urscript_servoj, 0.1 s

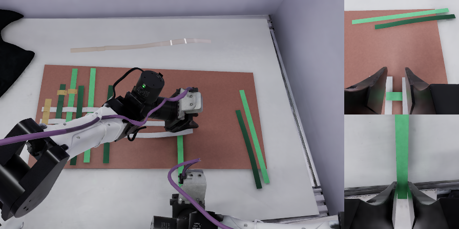R joints 81 76 40 -52 25 83, 68 -118 42, 43 -2 -90, -3 -100 1, 15. L joints -45 123 80 17 44 20, 320 -158 102, -2 -95 -32, -100 3 -2, 31. Camera 18 -1 847, 39 -12 -91, -4 -99 11
servoj([1.4205, 1.3180, 0.6934, -0.9016, 0.4407, 1.4434]) # right
rq_move(215) # right
servoj([-0.7877, 2.1458, 1.3928, 0.2964, 0.7668, 0.3416]) # left
rq_move(171) # left

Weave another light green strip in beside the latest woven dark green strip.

servoj([1.4199, 1.3130, 0.6870, -0.8953, 0.4300, 1.4404]) # right
rq_move(234) # right
servoj([-0.7499, 2.2533, 1.6555, -0.0691, 0.7473, 0.4626]) # left
rq_move(169) # left
